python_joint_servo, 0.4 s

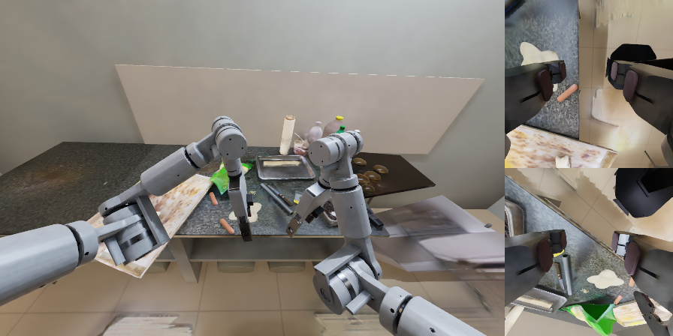R joints 149 -115 75 82 2 -136 -7, 516 -230 112, 11 8 -99, -57 82 0, 101. L joints -146 -110 144 -74 -43 109 16, 501 -2 129, 1 -17 -99, -100 -1 0, 102. Torso joints 346. Base. Camera 61 1 764, 80 -2 -60, 0 -100 4
right.servo_j([2.597, -2.005, 1.313, 1.424, 0.027, -2.368, -0.115])
right.gripper.move(0.101)
left.servo_j([-2.551, -1.917, 2.520, -1.297, -0.759, 1.902, 0.283])
left.gripper.move(0.102)
torso.move(0.346)
base.move(0.000, 0.000, 0.000)

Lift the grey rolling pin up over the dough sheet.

base.move(0.020, -0.001, 0.000)
